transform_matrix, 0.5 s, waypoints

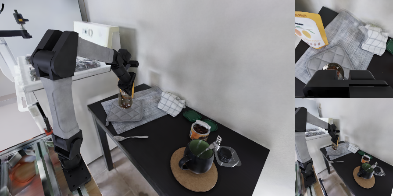R 370 155 136, 51 10 -85, 40 -91 13, 3. Camera 22 -408 539, 54 64 -55, 77 -64 1
matrix: 0.761 0.397 0.513 0.370 0.404 -0.909 0.105 0.155 0.508 0.127 -0.852 0.136; gripper: 0.003

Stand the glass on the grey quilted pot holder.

matrix: 0.761 0.406 0.507 0.375 0.414 -0.905 0.103 0.161 0.500 0.131 -0.856 0.116; gripper: 0.000
